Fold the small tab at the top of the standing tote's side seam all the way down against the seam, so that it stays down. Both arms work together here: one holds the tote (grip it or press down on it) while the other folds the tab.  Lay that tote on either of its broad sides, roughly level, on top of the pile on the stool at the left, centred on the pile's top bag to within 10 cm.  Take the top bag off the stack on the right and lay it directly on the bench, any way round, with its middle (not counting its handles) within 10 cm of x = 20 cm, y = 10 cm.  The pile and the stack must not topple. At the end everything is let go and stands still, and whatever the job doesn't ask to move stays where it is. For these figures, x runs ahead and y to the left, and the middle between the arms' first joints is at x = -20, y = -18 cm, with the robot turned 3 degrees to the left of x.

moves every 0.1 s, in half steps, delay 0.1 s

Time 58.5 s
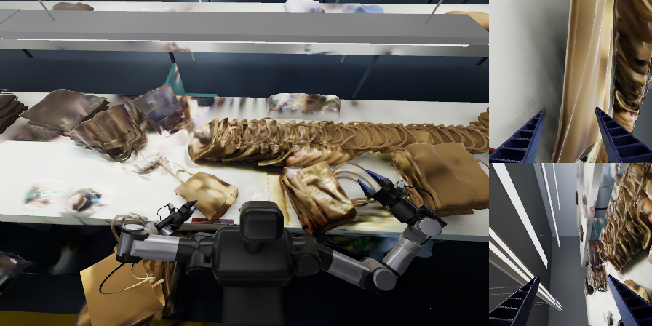C558 R635702362451503587499600496082e629723263 L419808365538556574526417549065e385707289

L487502470
L487500470
L484500470496500502500
L486502471
L487502472
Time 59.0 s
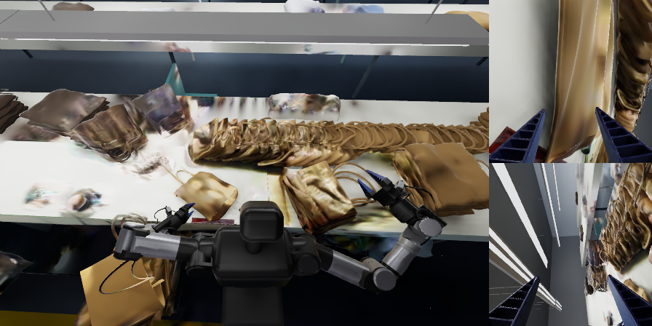C558 R635702362451503587499600496082e629723263 L417806360538557573527418550065e386703290

L487504472494498500500
L492506479
L493504481
L492502479
L489504479
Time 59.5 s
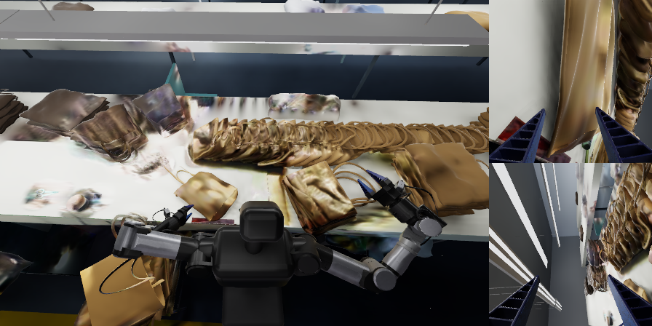C558 R635702362451503587499600496082e629723263 L415805356538557573527418551065e387700291

L489504479
L490502481
L490504481
L492504482
L492504482
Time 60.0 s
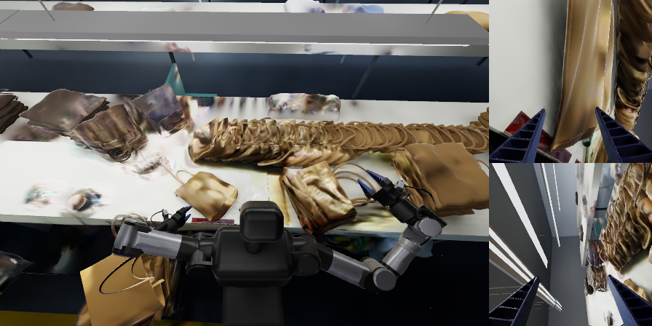C558 R635702362451503587499600496082e629723263 L414804354538558573527418551065e387698292

L493504483
L493506483
L492504482
L492504482
L492504482
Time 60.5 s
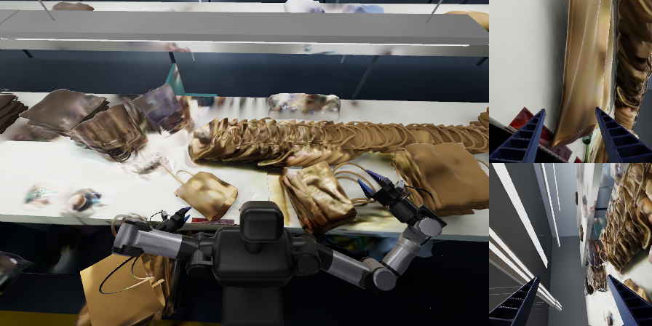C558 R635702362451503587499600496082e629723263 L413803352538557573527418551065e388697292

L492504482
L492504482
L493504483
L494506486
L497508489
